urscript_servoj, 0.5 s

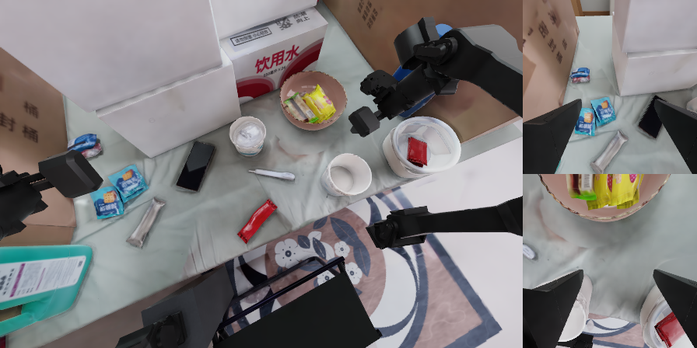R joints -14 89 73 -67 -7 -24, 291 -361 138, 15 8 -98, 19 -98 -5, 85. L joints -1 70 73 -43 0 1, 354 305 287, 77 -2 -64, -2 -100 0, 86. Camera 117 20 594, 30 -12 -95, -37 -93 0
servoj([-0.2466, 1.5447, 1.2661, -1.1628, -0.1193, -0.4193]) # right
rq_move(4) # right
servoj([-0.0100, 1.2222, 1.2789, -0.7566, 0.0068, 0.0092]) # left
rq_move(0) # left

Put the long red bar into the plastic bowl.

servoj([0.2821, 1.6648, 1.2680, -1.0429, -0.2043, -0.7361]) # right
rq_move(0) # right
